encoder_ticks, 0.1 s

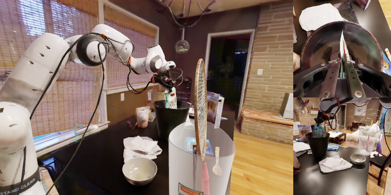R joints -9 32 11 -77 -12 143 6, 852 -6 375, 56 -2 -83, 2 -100 3, 7. Camera -6 -596 531, 71 68 -20, 70 -72 2
1945,2417,2177,1177,1913,3677,2117,7

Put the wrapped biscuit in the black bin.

1973,2476,2155,1214,1890,3679,2148,0
